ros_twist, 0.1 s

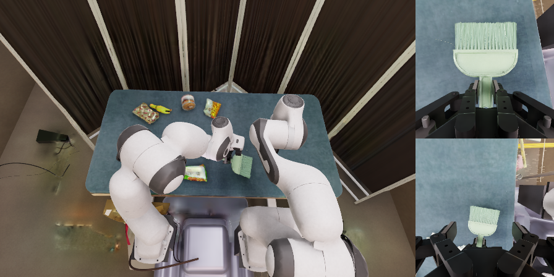R 334 -255 311, 2 -1 -100, -100 -1 -2, 85. L 353 -98 112, -4 -21 -98, -99 15 1, 21. Camera -183 8 1253, 49 1 -87, 6 -100 2

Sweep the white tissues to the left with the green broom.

right_twist: {linear: {x: 0.000, y: 0.000, z: 0.000}, angular: {x: 0.00, y: 0.00, z: 0.00}}
right_gripper: {position: 0.085}
left_twist: {linear: {x: -0.008, y: -0.021, z: -0.098}, angular: {x: -0.51, y: 0.08, z: 0.02}}
left_gripper: {position: 0.000}
